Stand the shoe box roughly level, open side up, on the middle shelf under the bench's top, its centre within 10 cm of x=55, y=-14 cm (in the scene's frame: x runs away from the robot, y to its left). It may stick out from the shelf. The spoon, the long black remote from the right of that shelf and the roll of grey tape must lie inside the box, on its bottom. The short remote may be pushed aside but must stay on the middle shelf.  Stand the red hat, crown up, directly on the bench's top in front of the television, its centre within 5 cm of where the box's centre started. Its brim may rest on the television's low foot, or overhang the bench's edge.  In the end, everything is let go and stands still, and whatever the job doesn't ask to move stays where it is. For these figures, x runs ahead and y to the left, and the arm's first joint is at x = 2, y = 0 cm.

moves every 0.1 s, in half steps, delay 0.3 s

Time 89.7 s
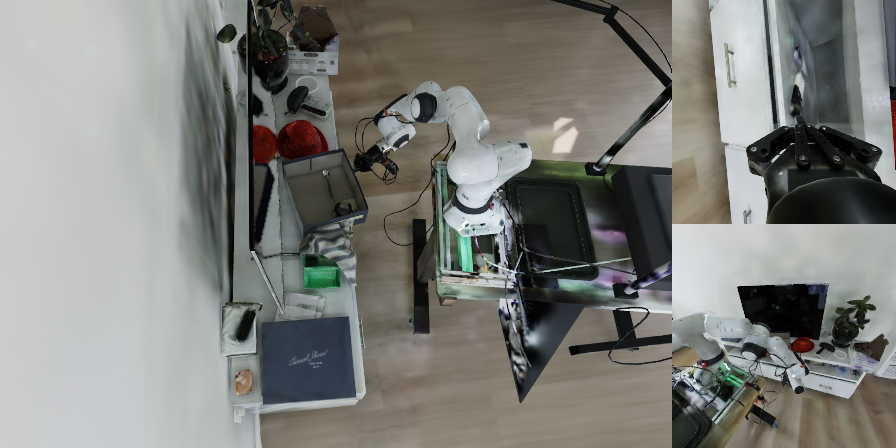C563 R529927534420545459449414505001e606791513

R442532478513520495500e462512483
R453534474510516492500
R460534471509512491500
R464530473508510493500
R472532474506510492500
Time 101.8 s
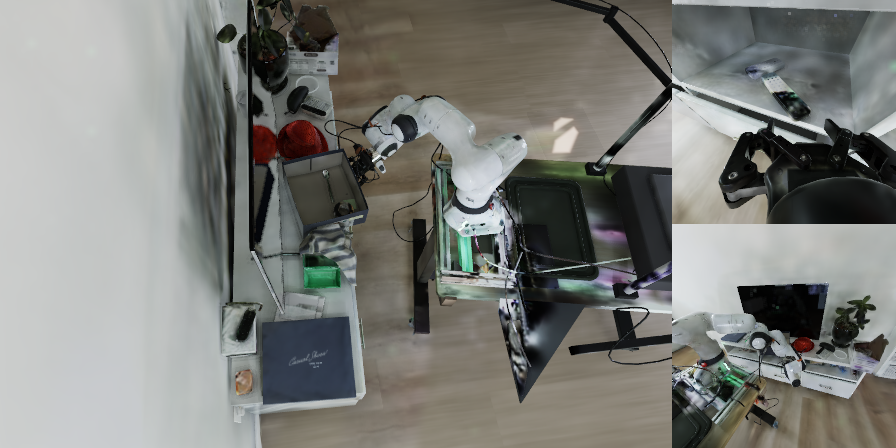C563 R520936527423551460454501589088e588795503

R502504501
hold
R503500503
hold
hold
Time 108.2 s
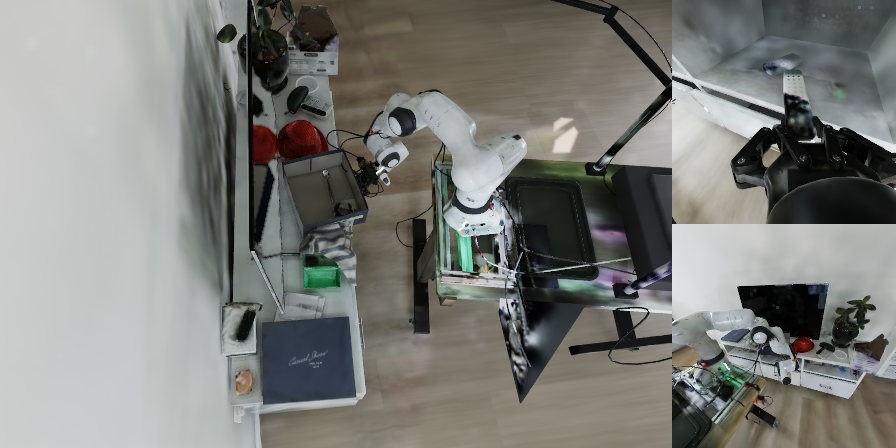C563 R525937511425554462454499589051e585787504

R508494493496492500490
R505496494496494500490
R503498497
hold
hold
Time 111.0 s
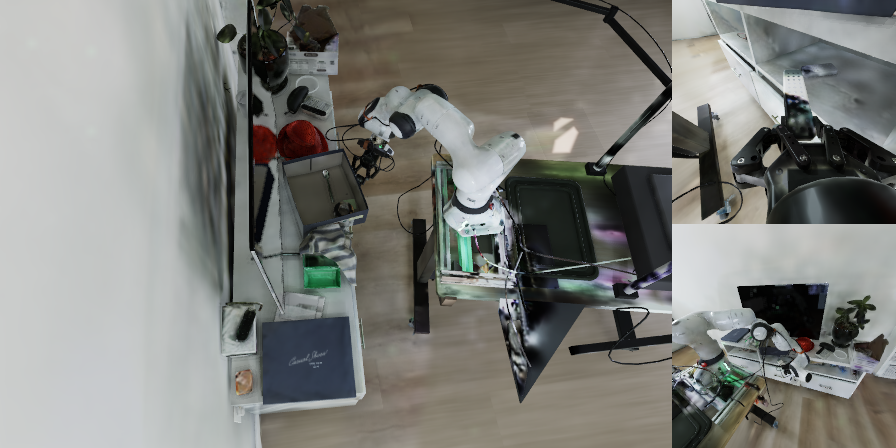C563 R540924521457555428415502552051e585787504

R564464523496458509490
R563450531495458511490
R557438528497460512490
R553428524499460511490
R541412516501466512490
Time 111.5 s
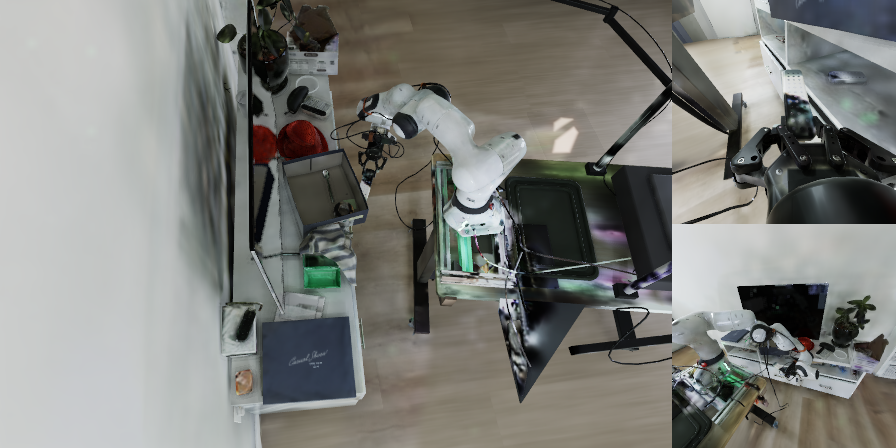C563 R552917524479553418404505528051e588788505

R533396510504468511490
R519372498507476510490
R508352486507480510490e456324485
R503336475507486510490e462304472
R501328470508490510490
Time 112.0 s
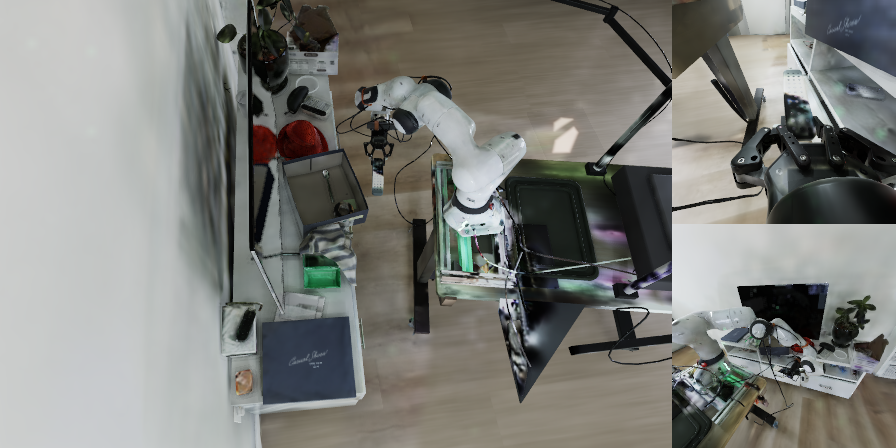C563 R561903530497554416400504506051e587781506

R500330467512492512490
R502334466515492511490
R500342462515490511490
R499346460515490511490
R483366455515490511490
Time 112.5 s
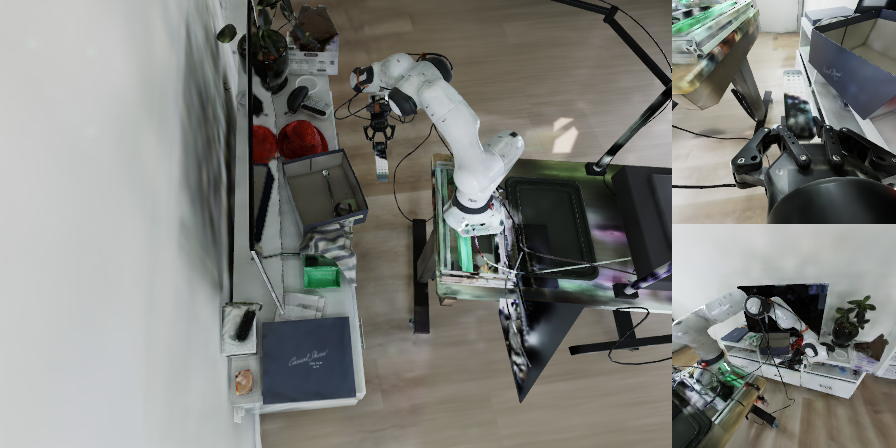C563 R561874531504558419400505498051e581753502

R470384449515490511490
R453416444513492510490
R440444440514492508490
R445468446512494508490
R440486448510494507490
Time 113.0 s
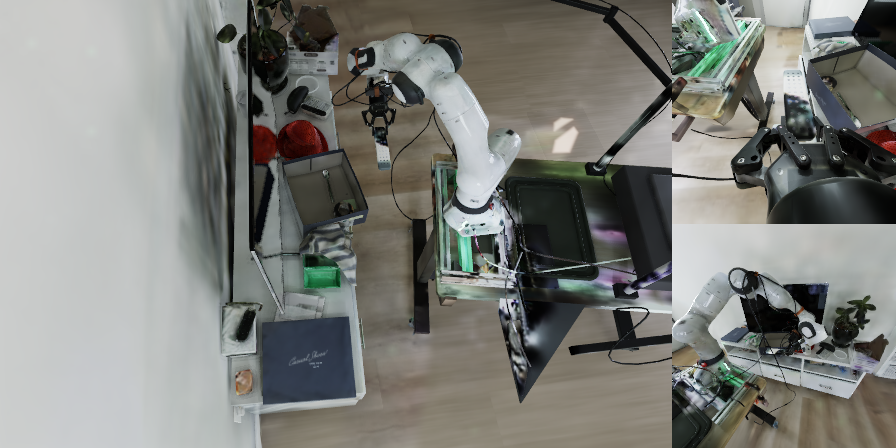C563 R557847526507564423400503493051e580729490

R434496448508496506490
R423500447508496506490
R437502460507498508490
R431502460507500508490
R425500457507500510490
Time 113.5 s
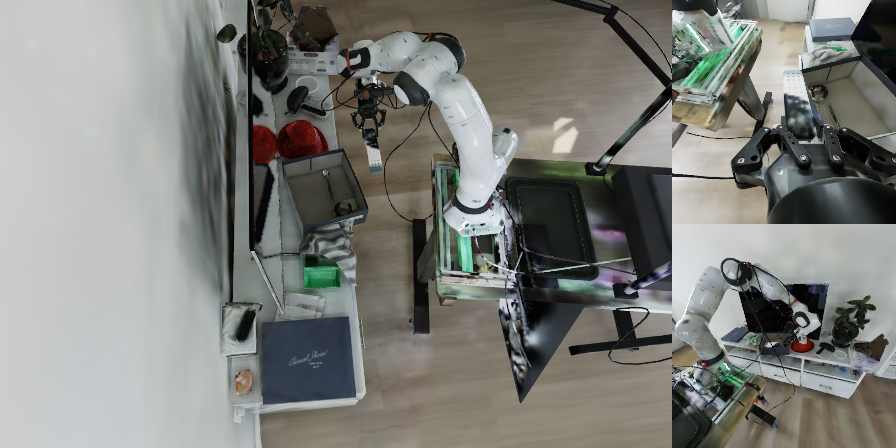C563 R546840517510567427401503489051e579720481

R412500451507502510490
R424500459504502511490
R421498457504502511490
R415498459504502511490
R405498457506500511490
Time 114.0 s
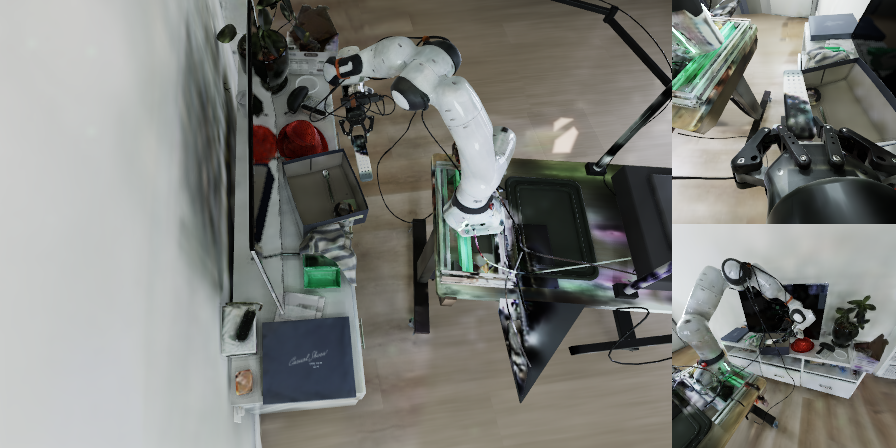C563 R535840509513569429401504486051e576719477

R419498465506500511490
R414498463507500510490
R410498461504500511490
R405498459504502511490
R416502466504502511490
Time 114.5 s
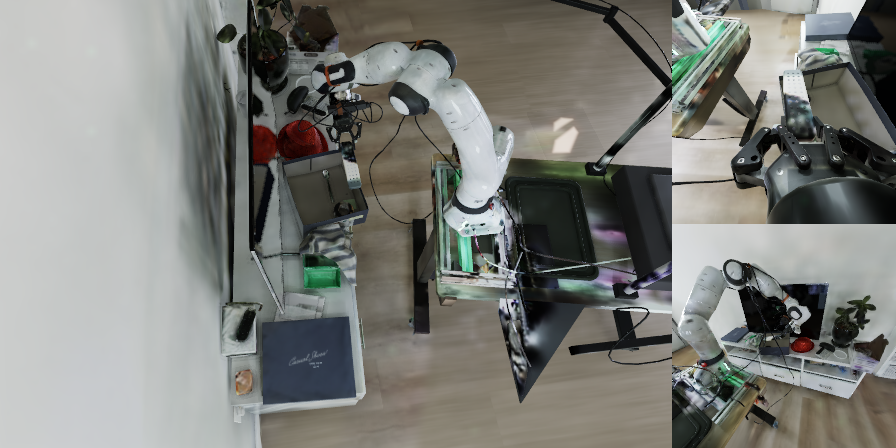C563 R524840500515571431401504483051e573719472

R423504471502502510490
R429508477502502510490
R432510480502502510490
R437512484503502508490
R443514485501502507490
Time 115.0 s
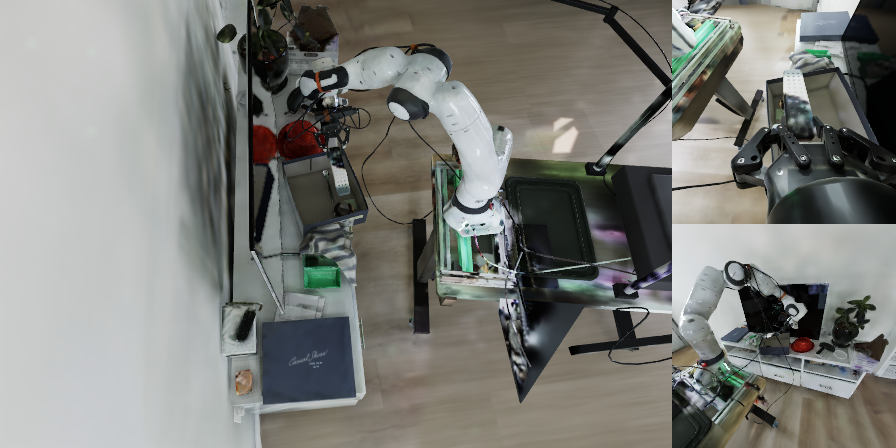C563 R512839493515573433402504482051e571720469

R446514489500502509490
R451514491500502509490
R453512492500502509490
R453512492500502509490
R451512491500502509490
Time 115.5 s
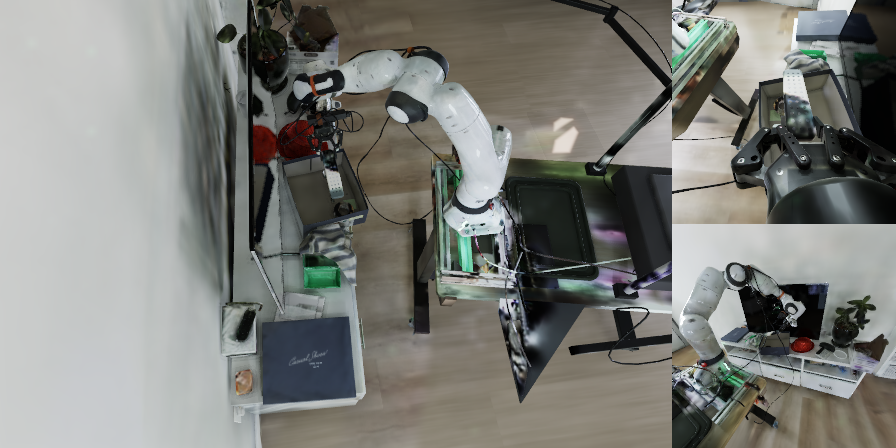C563 R506838489516574434402504481051e569721467

R457512494499502508490
R462512496499504508490
R466512498499504508490
R470512499499504508490
R470510499498504510490
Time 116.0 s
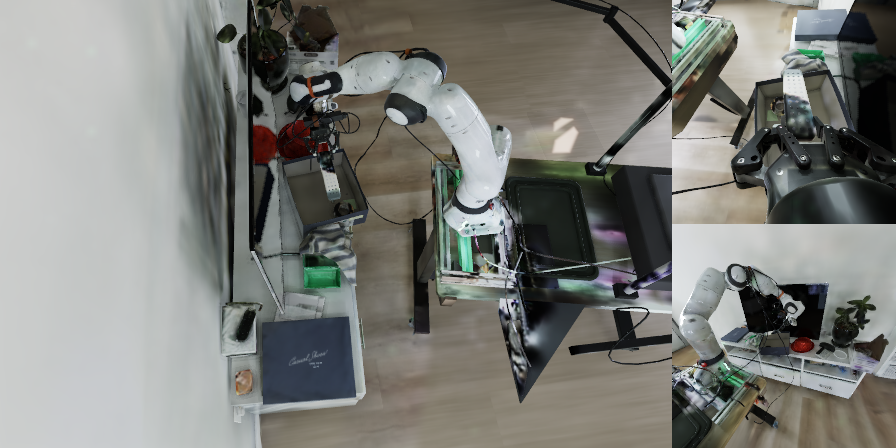C563 R504838488516574435402504480051e568722467

R470510497498504510490
R476510500499502508490
R484508501499500506490
R492504503
hold
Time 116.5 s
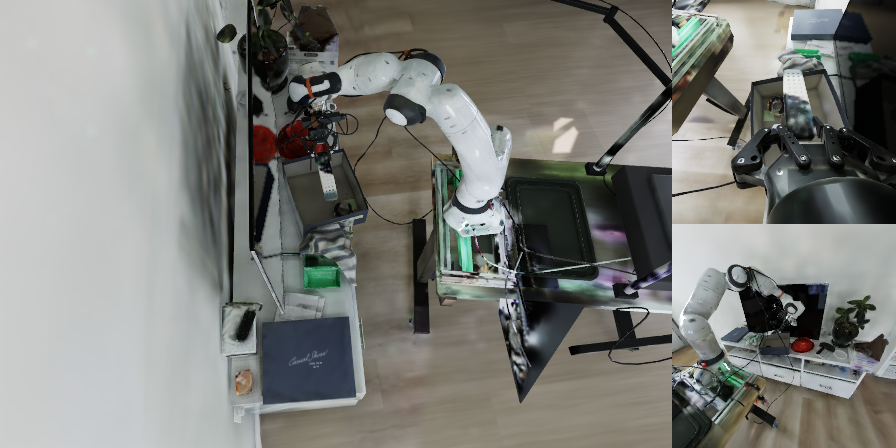C563 R501839487514574434402503482051e568722467

hold
R504498502
hold
hold
R502498496
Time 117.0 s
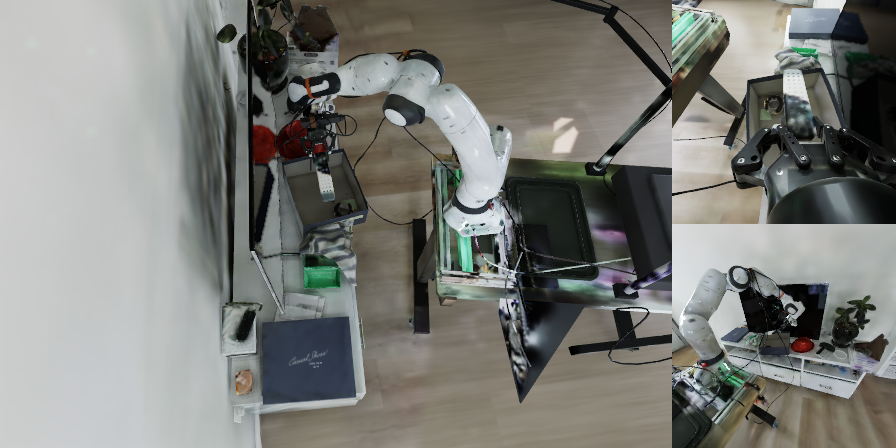C563 R499840488512574434402501482051e568723467

R502498496
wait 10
R493520486507496503490
R486540474513492506490
R477562459519488511490
R475576449523486513490
R476578447525486513490
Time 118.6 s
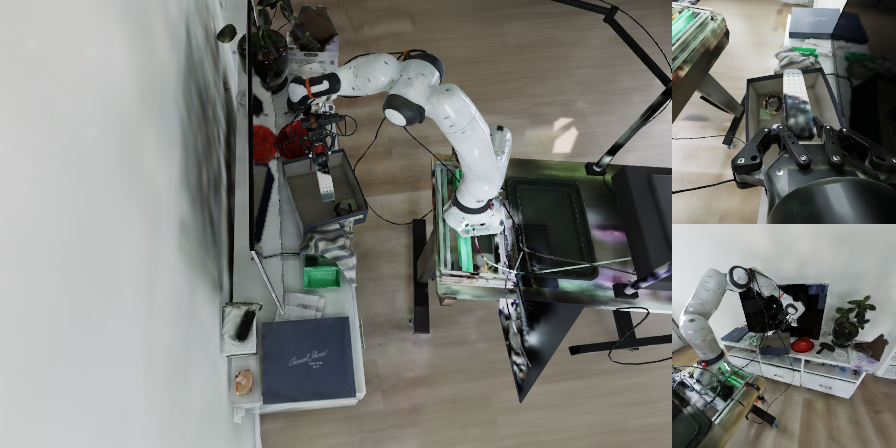C563 R499841488512575435402499481051e567723467

R478580452525486513490
R480582458525486513490
R484570468519488511490
R490568482515492507490
R494566495509494504490
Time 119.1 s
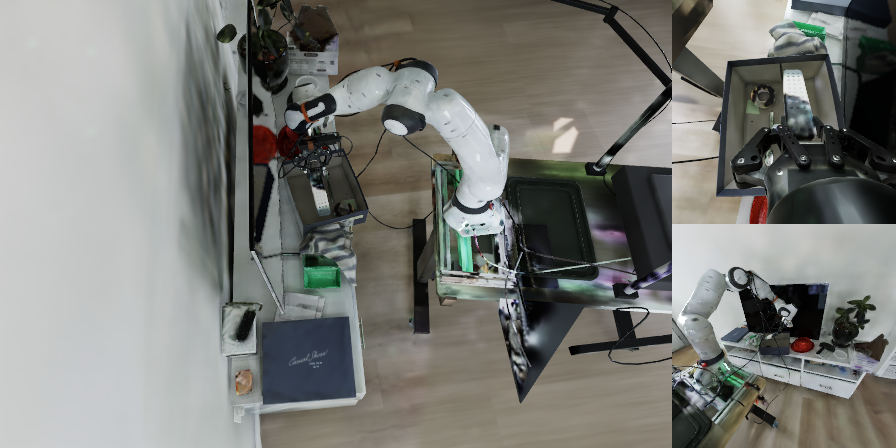C563 R493854478510585448404495474051e564724460

R493564510505496504490
R492562518
R485558524
R479556528501500503490
R473556530
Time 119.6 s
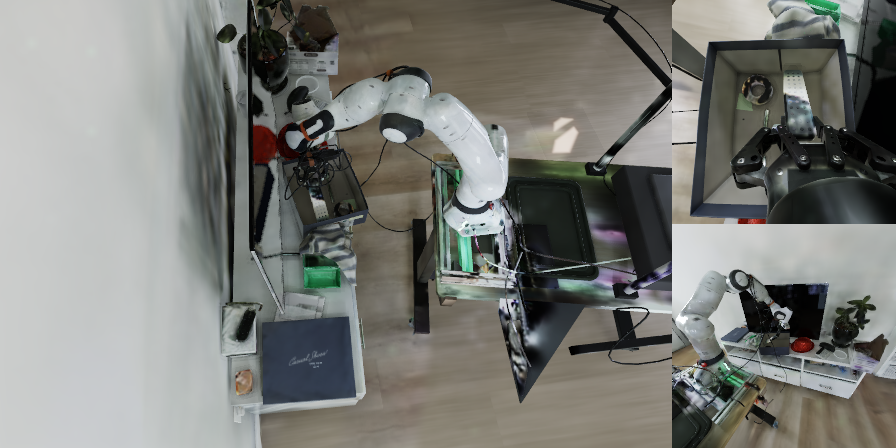C563 R492865474509589455405494469051e562726456

R472558529503500503490
R469562525
R467566524
R469554519
R471554515
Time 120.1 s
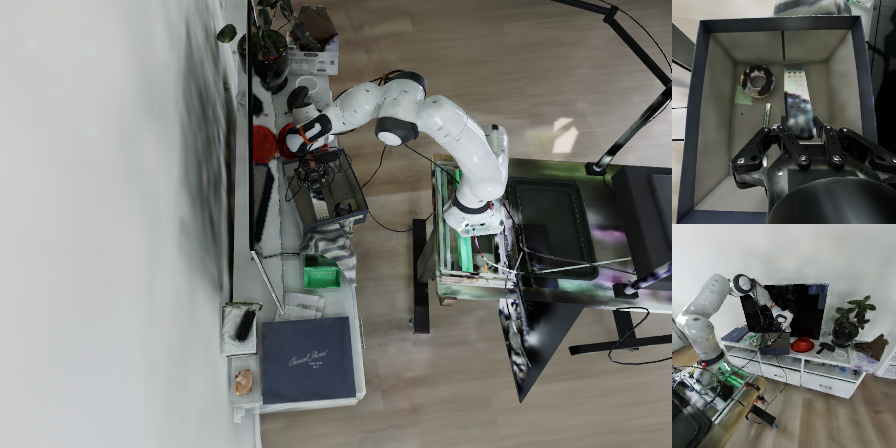C563 R492872478510589456405495469051e559732458

R472552514
R472552514502500505490
R474544510
R476542509
R476540509
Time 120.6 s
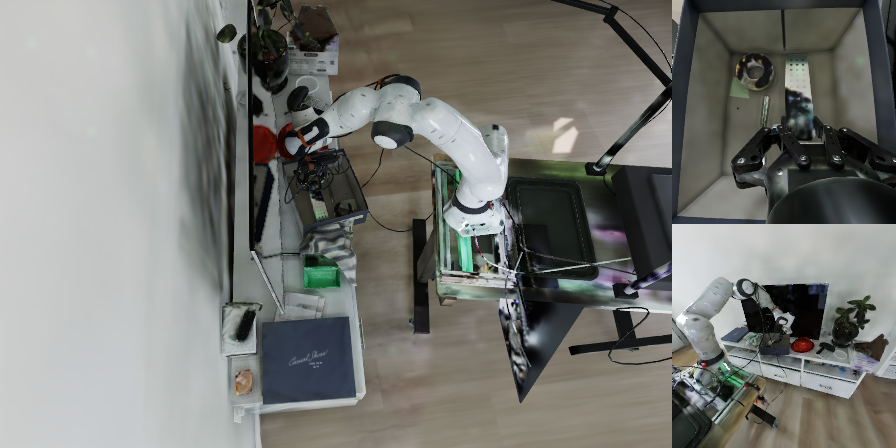C563 R491878480510590457405495469050e557737459

R476542509
R476542509
R476544509
R477538507
R478534505
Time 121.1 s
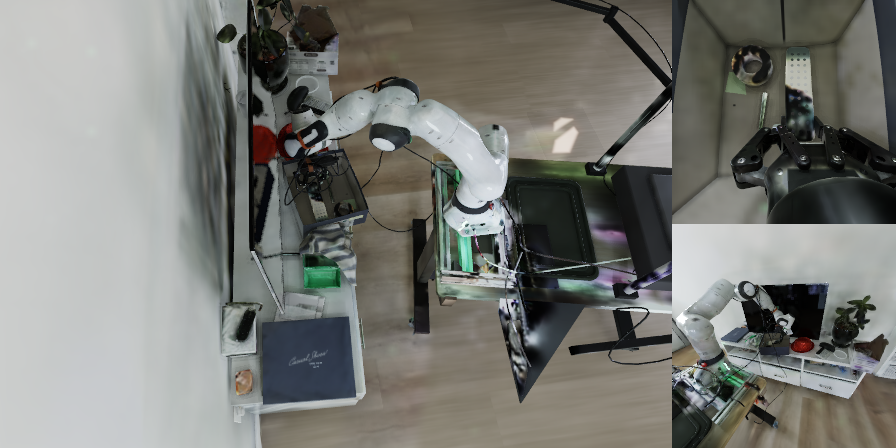C563 R490882481510590457405495468050e556740459

R480528506
R480526504
R480524504
R485520504
R489516506
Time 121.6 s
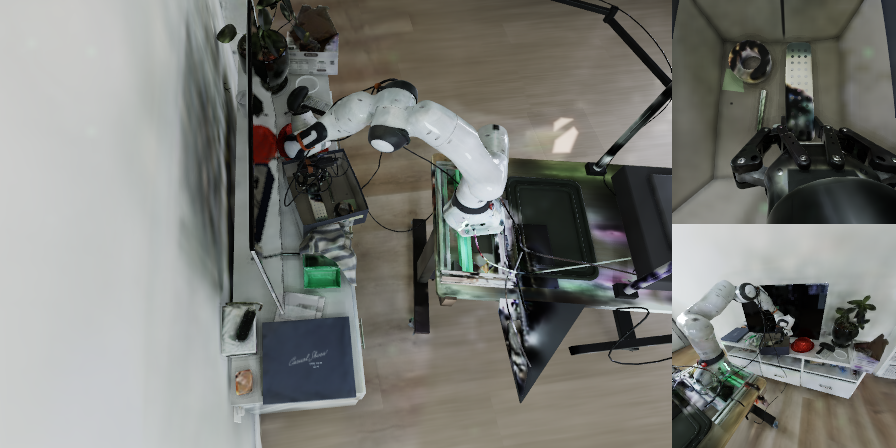C563 R490884481510590457405495468050e555742460

R493508506
R496502505
hold
R502494501
R505494498
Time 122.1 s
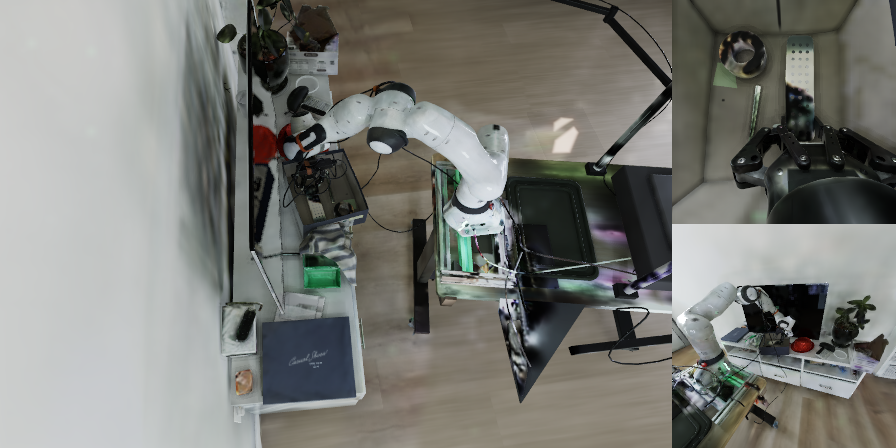C563 R488887482508590457405494469050e555745461

R505494498
R506494496
R506494496
R506494496
R506494496
R506494496
R506496496
R506496496
R506496496
R506496496
R506496496
R505494498
R503494497
R501494498
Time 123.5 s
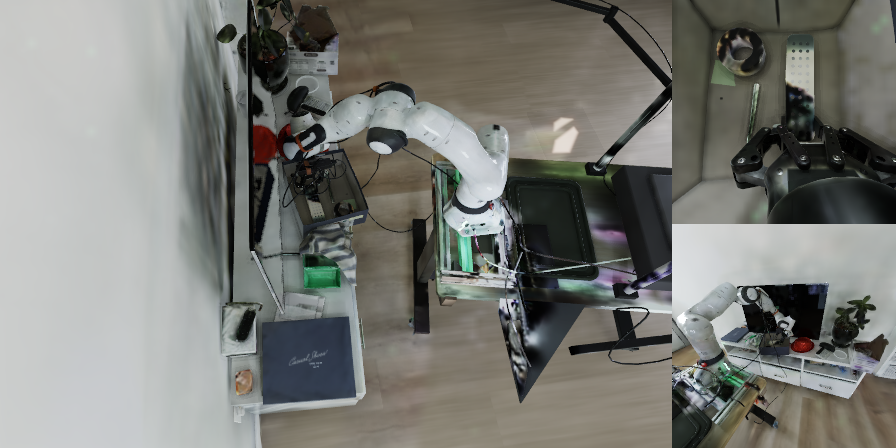C563 R487888482508590457405493469050e554746461

hold
hold
hold
hold
hold
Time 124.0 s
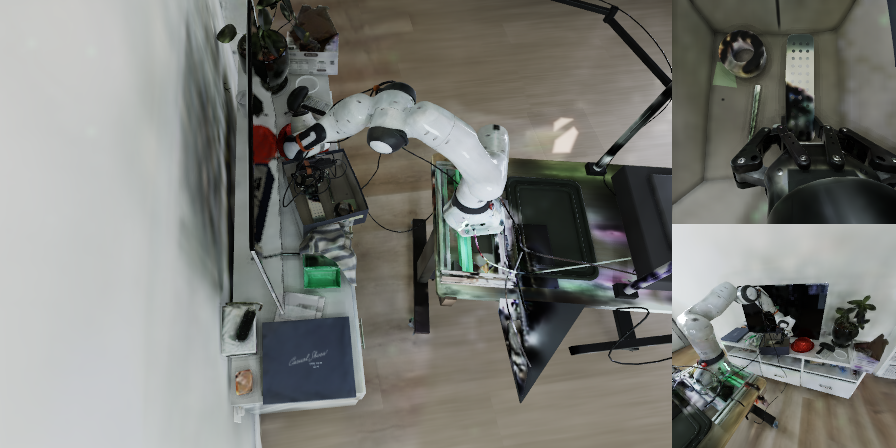C563 R487887482508590457405493469050e555745461

hold
hold
R501502503502500501517
R501502503502500501517
R501502503502500501517
R501502503502500501509
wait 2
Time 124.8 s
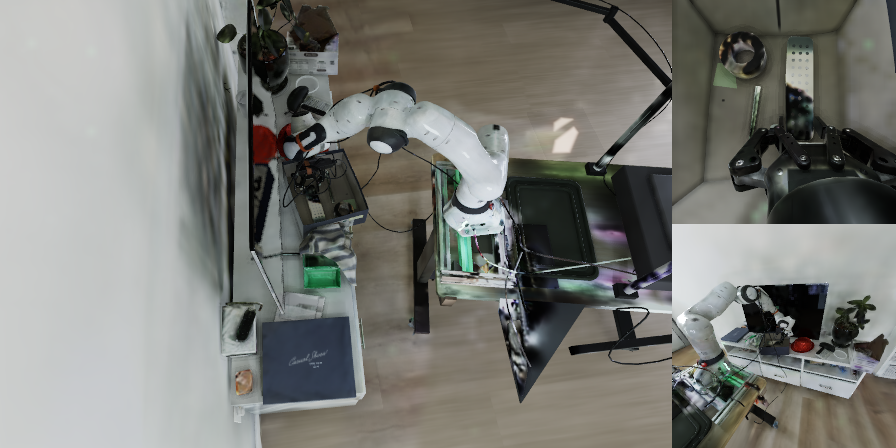C563 R488887482508590457405493469062e555745461

R499502502
R498502504
R498502504
R498502504
hold
R499486502
R499468502
R504440500
R509418500
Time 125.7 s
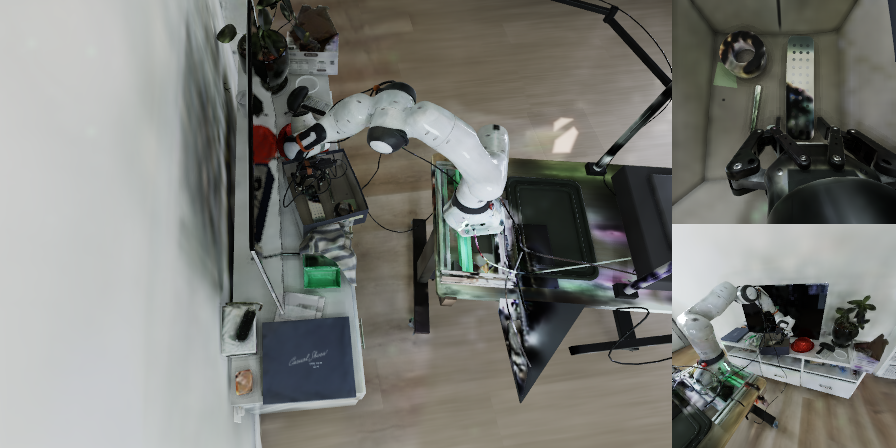C563 R488887482508590457405493469066e555744461

R539402500501500498490
R571392499499498497490
R601390500500498496483
R619388499499496497490
R622408498499496497487
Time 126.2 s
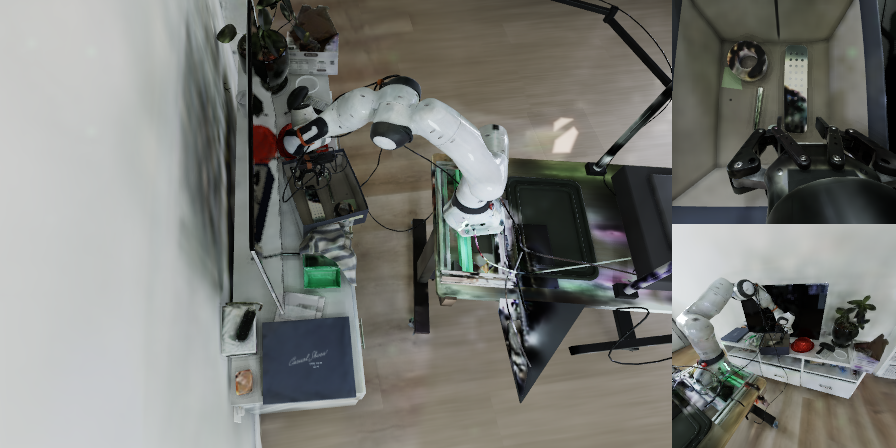C563 R488876483506591459405492469059e558736459

R618428497499496497495
R603450496
R597474500
R595490504
R591498508
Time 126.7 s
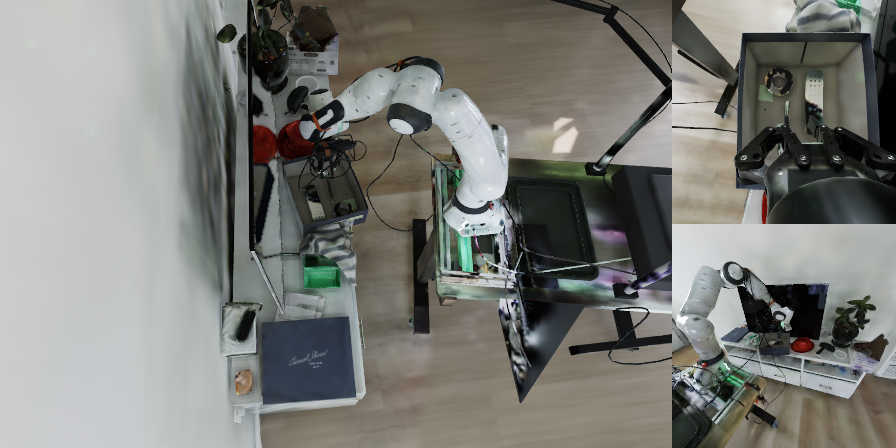C563 R507860485507591458406493468040e568717457

R567498508
R553496509
R542496510
R536496512
R531496514
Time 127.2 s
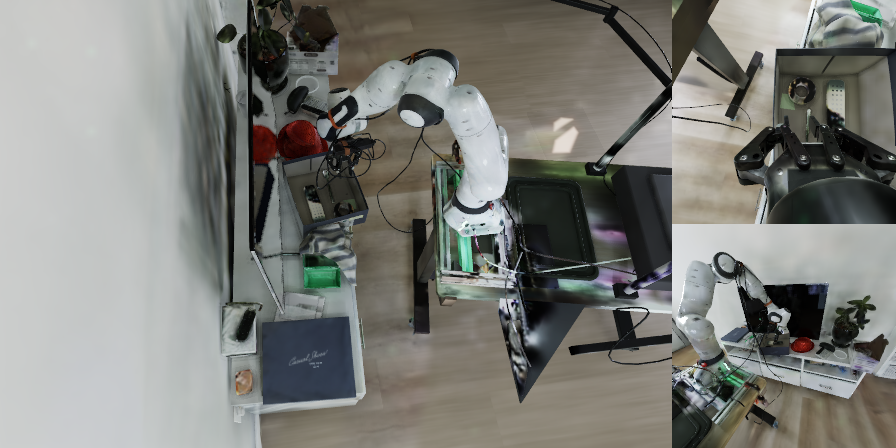C563 R524859485509591459406494467040e574710456

R525496513
R518494515
R514494513
R511494514
R509494513
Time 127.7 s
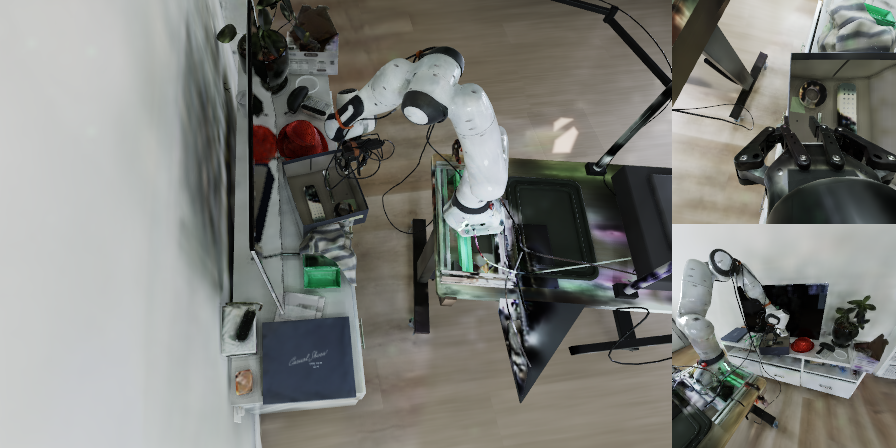C563 R532860485509591459406494467040e577708456

R509494515
R502494514
R496492514
R492492514
R489492515
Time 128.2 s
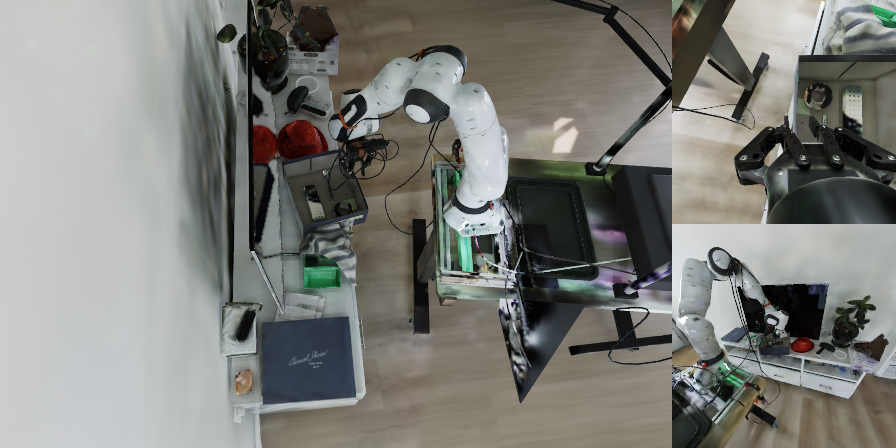C563 R536860485509591459406495467040e578707456

R489494515
R489494515
R490494513
R491496509
R491498505
R493500501
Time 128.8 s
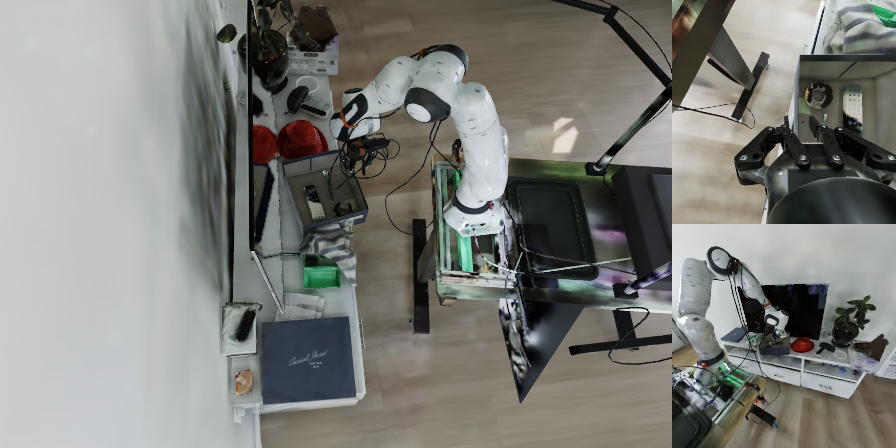C563 R536860486508591459406494467040e579706457

R496502498
hold
hold
hold
hold
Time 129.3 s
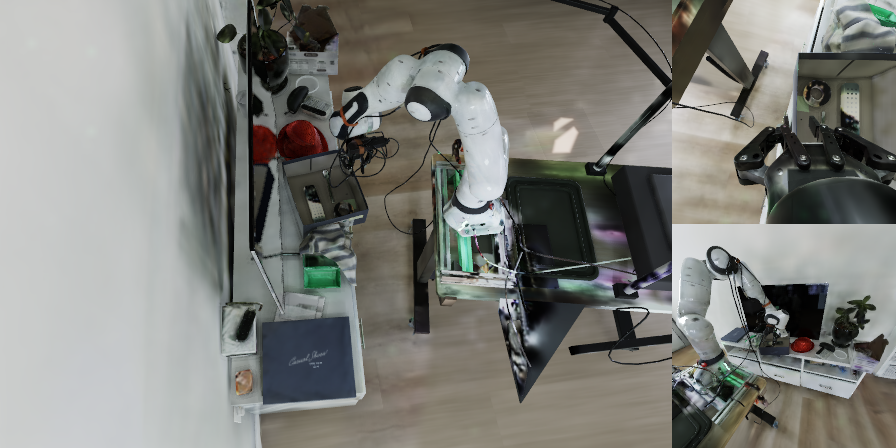C563 R535859487508591460406493467040e579706457

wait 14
R498512499
R498524499
R496544500
R495558502
R491570505
R488576508502502505500
R485578509503502508500
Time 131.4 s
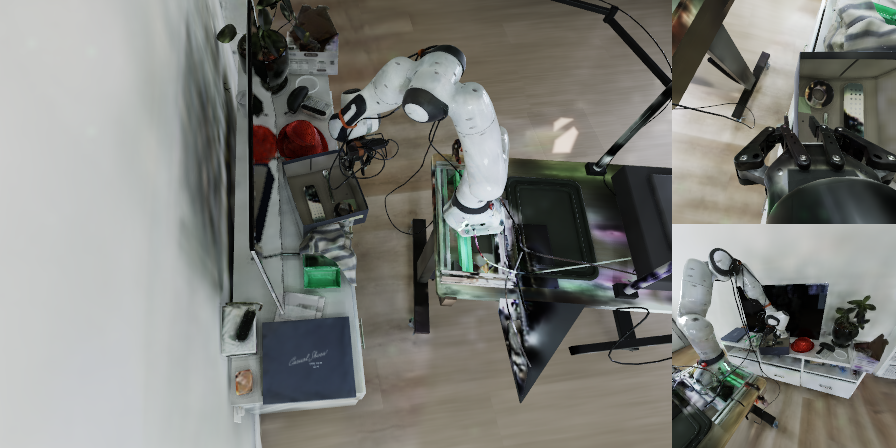C563 R536862486510591459406495466040e577708458

R485578509503500508500
R485558509503500508500
R487536509503500508500
R486518511502500510500
R487508509502500510500
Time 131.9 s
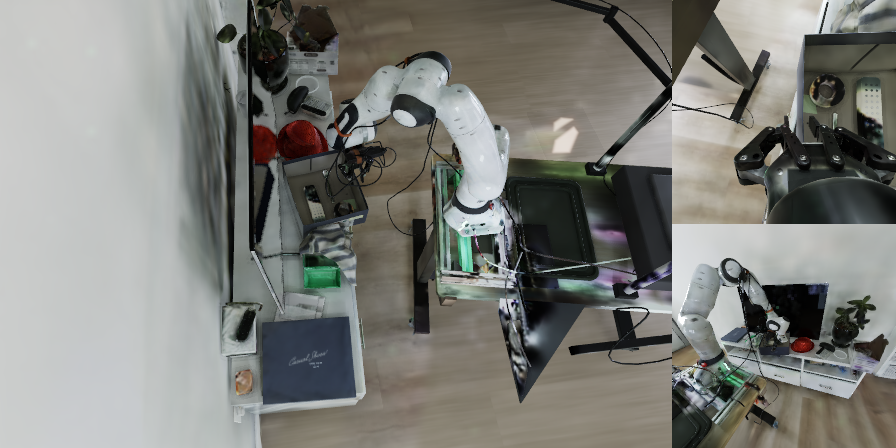C563 R535874485511590458406496467040e571716460

R489504510502500510460
R492504507502500510460
R495504506503500508464
R499504502503500503474
R503502499502500501484
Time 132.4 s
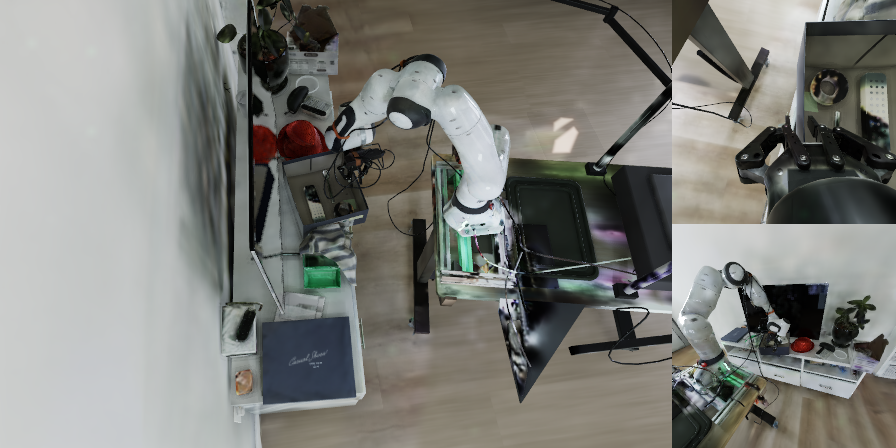C563 R534877486510590458406495467031e568719462

R506500496500500500493
R506500496
R506500496
R506500496
R506500496
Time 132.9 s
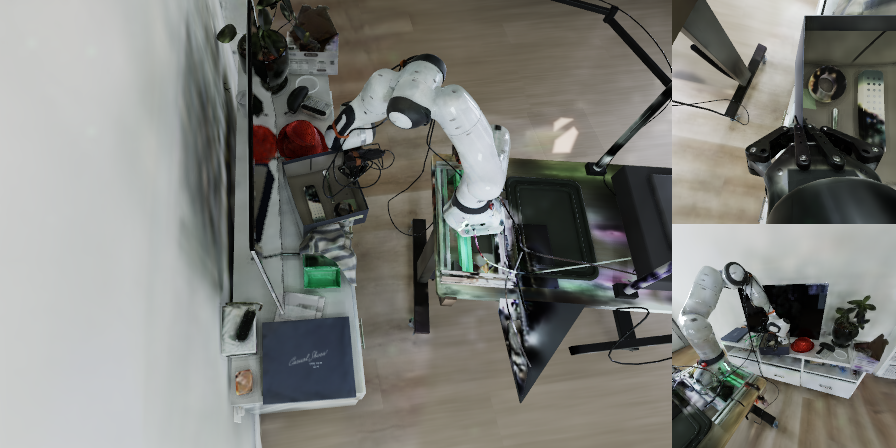C563 R533877487508591459406493467003e568719462

R506500496
R506500496
R506500496
R508488497
R510478498
R514460498
R519442498
R521424498
R520410500
R516420499
R510432493
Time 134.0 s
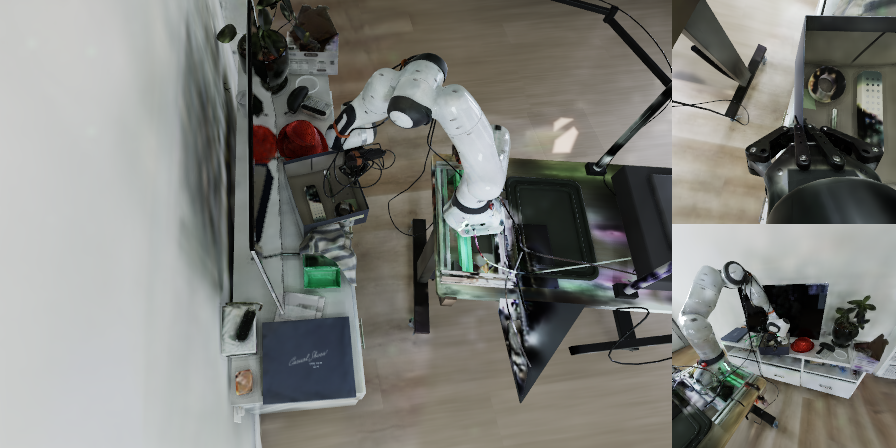C563 R534876487507591459406493467003e569718462

R506446487
R506454487
R501462489
R499470493
R496482498
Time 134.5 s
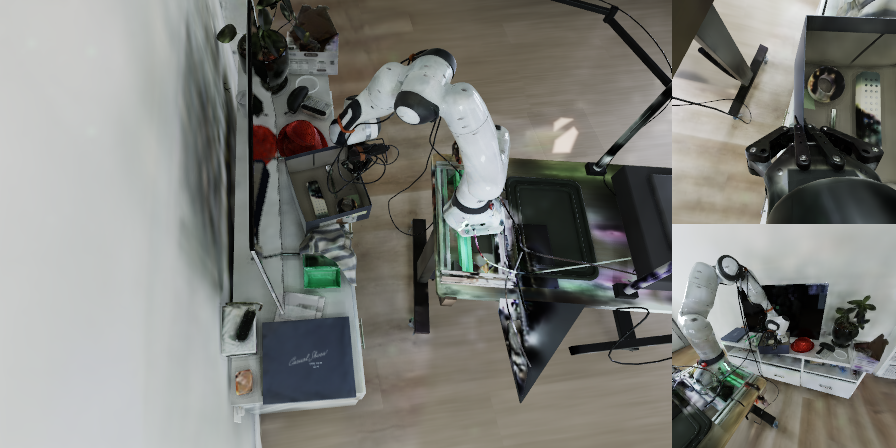C563 R536870488507591460406493467003e573713460

R499492502
hold
R499506502
R499508502
R497506503
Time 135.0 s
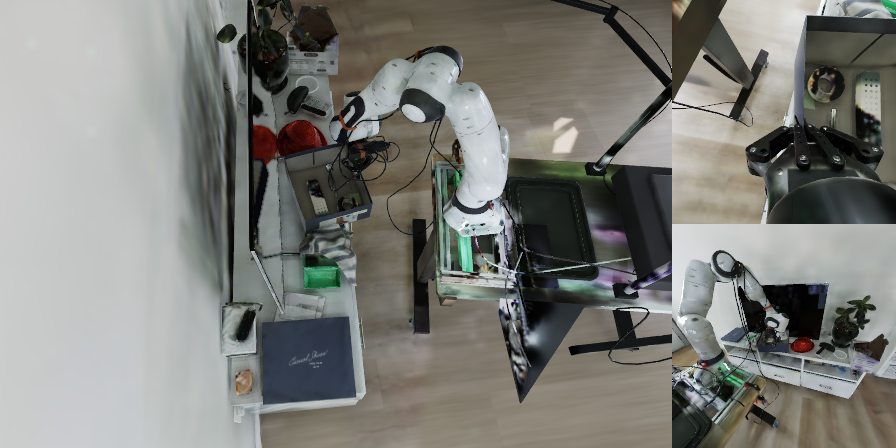C563 R536865487508591459406493467003e576709459

R497506503
R523504506501506498497
R551502512501512498497
R578500516501518498497
R592494520501522498497
R594486521502524501497
R563484516502518505497
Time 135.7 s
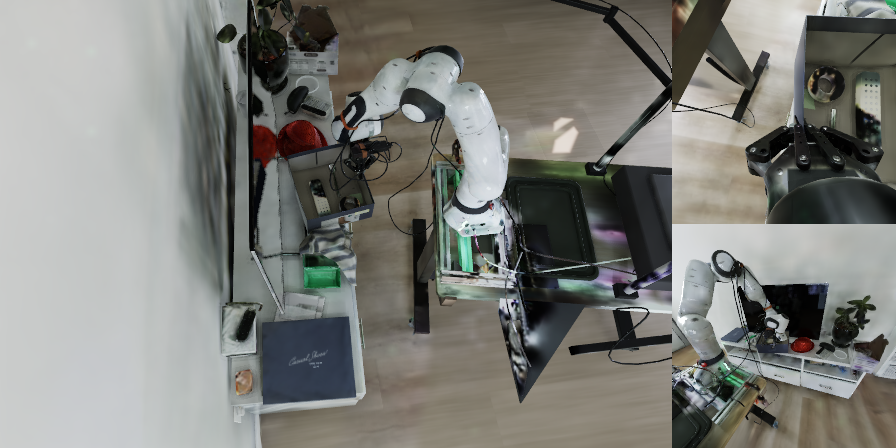C563 R541866487509591459405495469003e577709459

R561482517504516506497
R562484519503516508497
R573486527504516506497
R555488523503512508497
R557490530503510508497
